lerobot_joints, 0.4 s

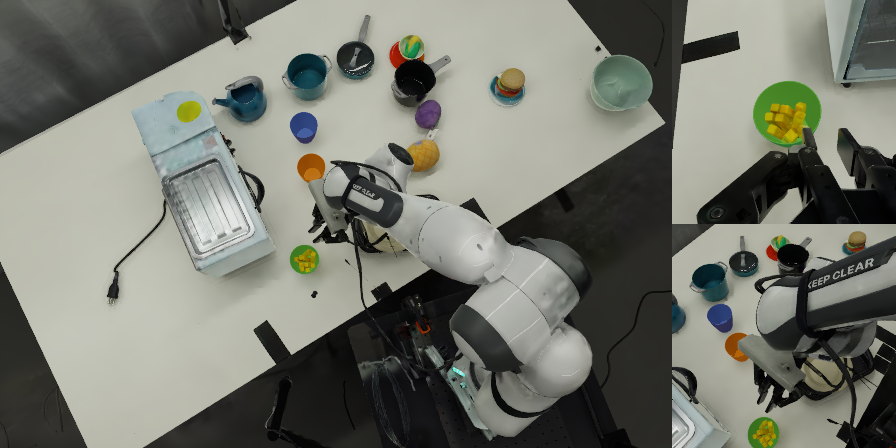R joints 29 15 -7 -131 62 131 59, 437 311 129, -19 63 -76, 98 13 -13, 25. Camera 182 340 1389, 21 -7 -98, -30 -96 0
{"j1.pos": 28.8, "j2.pos": 14.7, "j3.pos": -6.8, "j4.pos": -131.2, "j5.pos": 62.3, "j6.pos": 130.6, "j7.pos": 58.8, "grip.pos": 28}

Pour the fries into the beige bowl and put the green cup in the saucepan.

{"j1.pos": 29.2, "j2.pos": 16.2, "j3.pos": -6.6, "j4.pos": -129.9, "j5.pos": 63.0, "j6.pos": 130.5, "j7.pos": 61.3, "grip.pos": 29}
